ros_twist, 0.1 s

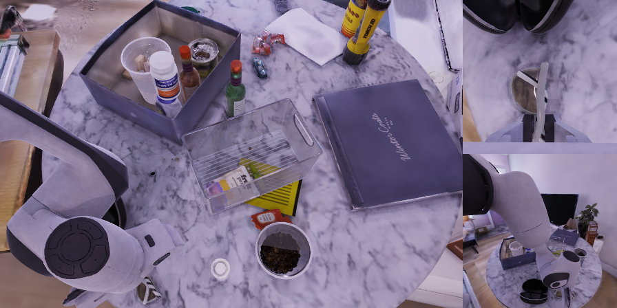R 417 -351 23, -1 1 -100, 86 51 0, 11. Camera 593 -433 670, 3 45 -89, 100 -7 0

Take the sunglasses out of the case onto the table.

twist: {linear: {x: 0.000, y: 0.000, z: 0.000}, angular: {x: 0.00, y: 0.00, z: 0.00}}
gripper: {position: 0.010}
